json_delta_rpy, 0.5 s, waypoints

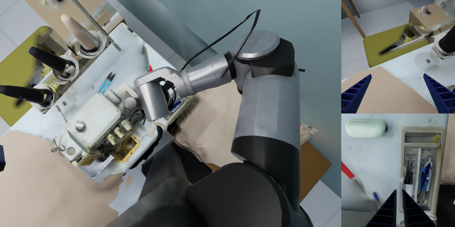R 254 -243 31, 5 -20 -98, -97 -24 -1, 14. L 437 331 230, 78 -19 -60, -26 -97 -3, 103. Camera 169 -201 727, 2 -4 -100, -60 -80 2

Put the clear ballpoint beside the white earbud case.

{"right": {"position": {"x": 40.2, "y": 40.9, "z": -3.5}, "rotation": {"roll": 30.5, "pitch": 6.8, "yaw": 11.6}, "grip": 0.12}}
